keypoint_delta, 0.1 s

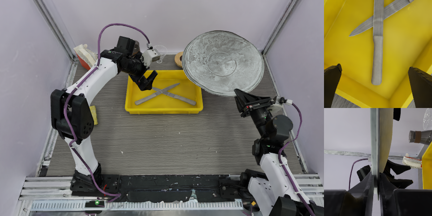R 269 600 409, -27 -10 96, -3 99 9, 7. L -92 695 552, 56 76 34, 52 -1 -86, 84. Camera 853, -2 87 50, 100 3 0

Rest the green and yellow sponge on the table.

R444505506500505501501490500 L442491450495498570432494526
